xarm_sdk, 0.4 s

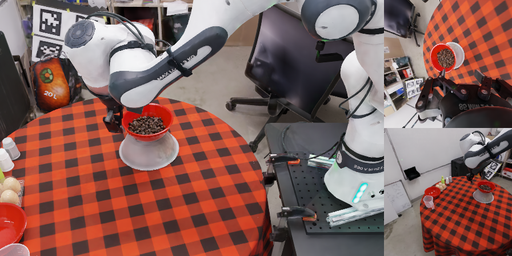R 625 -96 230, -13 -38 -92, 25 88 -40, 87. Camera 458 729 889, -1 -76 -65, -100 1 0
arm.set_servo_cartesian([624.7, -96.3, 229.5, -156.2, -1.2, 163.7])
arm.set_gripper_position(844)

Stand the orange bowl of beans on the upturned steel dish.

finish()
